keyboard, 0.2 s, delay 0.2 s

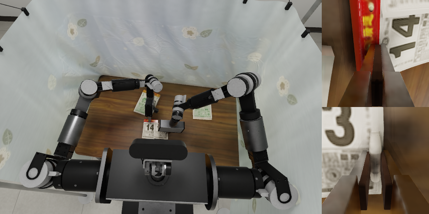R 52 1162 409, -13 99 5, 99 13 -2, 8. L -62 1149 490, -3 88 -48, -6 -48 -88, 0. Camera 1182, 1 89 45, 100 -1 0

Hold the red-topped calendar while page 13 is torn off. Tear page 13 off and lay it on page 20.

R> d3 r7 s2 x8
